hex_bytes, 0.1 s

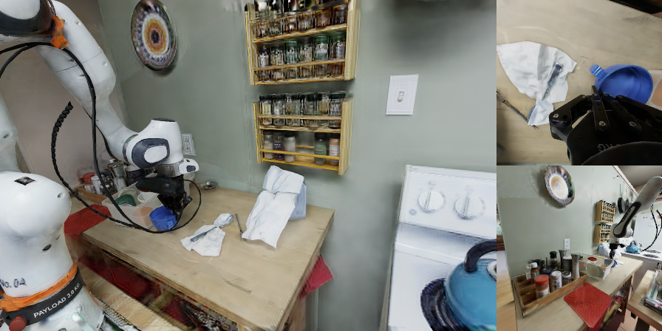R -291 453 741, -9 100 3, -93 -9 34, 4. Camera 519, -3 35 93, 100 8 0

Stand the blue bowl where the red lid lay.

8007FA804800800800FF3
